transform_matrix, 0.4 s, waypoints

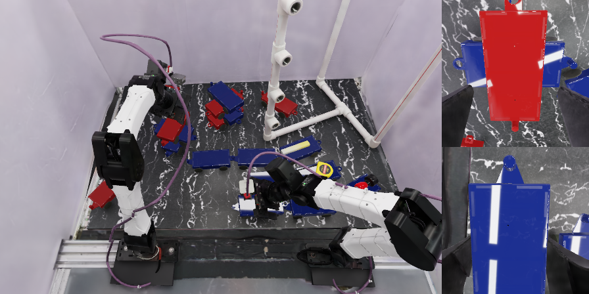R 145 -46 67, -2 71 -71, 99 10 8, 71. L 446 263 161, 43 -12 -90, -33 -94 -3, 92. Camera -175 15 939, 53 6 -84, 4 -100 -5
right matrix: -0.127 0.992 -0.020 0.145 0.699 0.103 0.708 -0.046 0.704 0.076 -0.706 0.067; gripper: 0.071
left matrix: 0.843 -0.328 0.426 0.446 -0.305 -0.944 -0.123 0.263 0.442 -0.026 -0.896 0.161; gripper: 0.092

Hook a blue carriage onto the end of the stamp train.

right matrix: -0.103 0.994 -0.044 0.143 0.724 0.105 0.681 -0.049 0.682 0.038 -0.731 0.053; gripper: 0.058
left matrix: 0.860 -0.327 0.392 0.455 -0.306 -0.945 -0.117 0.260 0.408 -0.020 -0.913 0.144
